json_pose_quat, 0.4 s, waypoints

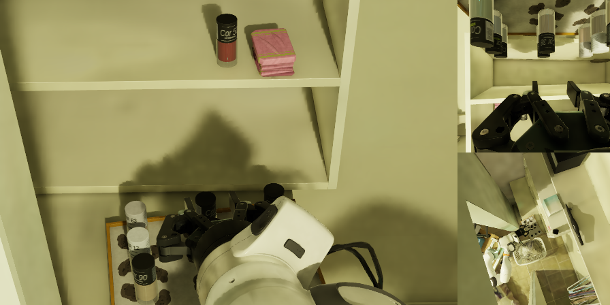R 619 -316 946, 82 -48 -32, 51 86 1, 46. Camera 169 65 1504, 57 -52 -63, -68 -74 -1
{"arm": {"position": [0.619, -0.316, 0.946], "rotation": [0.563, 0.218, 0.783, -0.150], "gripper": 0.046}}

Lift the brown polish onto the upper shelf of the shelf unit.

{"arm": {"position": [0.617, -0.320, 0.904], "rotation": [0.557, 0.227, 0.781, -0.166], "gripper": 0.047}}
